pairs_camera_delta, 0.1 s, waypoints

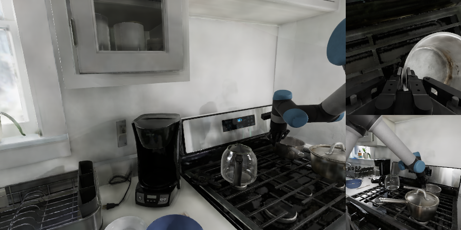R 551 152 1001, 17 84 51, 96 -25 9, 7. Camera 497, -4 -98 -21

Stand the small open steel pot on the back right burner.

position x=+0 y=+9 z=+1 rotation rx=-0.5 ry=+0.0 rz=+0.1 grip=+40
